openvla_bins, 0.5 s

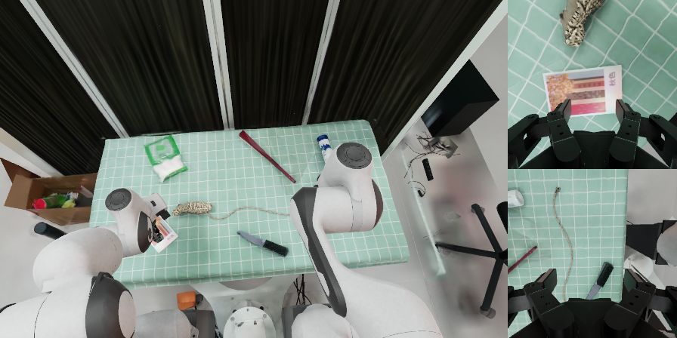R 202 112 912, 1 43 90, 8 90 -43, 85. L -356 218 1114, 0 42 91, 62 71 -33, 58. Camera 1179, 0 -42 -91

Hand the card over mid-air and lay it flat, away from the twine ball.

128 128 128 128 128 128 255 127 134 141 129 124 119 174
